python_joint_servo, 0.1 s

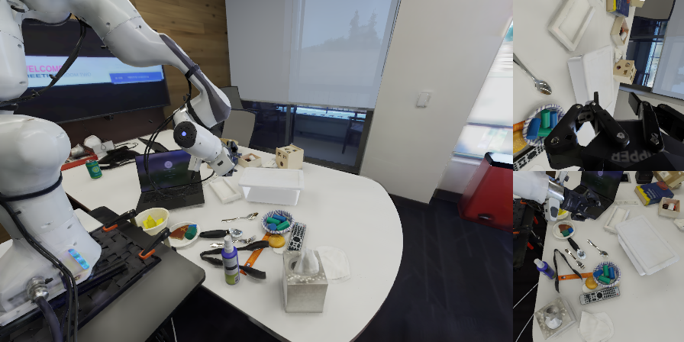R joints 26 18 -44 -140 130 141 -55, 558 -140 292, 78 16 -60, 59 11 80, 55. Camera -55 -627 654, 75 47 -46, 52 -85 -2
arm.servo_j([0.446, 0.323, -0.771, -2.442, 2.263, 2.454, -0.960])
arm.gripper.move(0.055)

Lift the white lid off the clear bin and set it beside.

arm.servo_j([0.381, 0.528, -0.726, -2.385, 2.436, 2.221, -1.035])
arm.gripper.move(0.056)
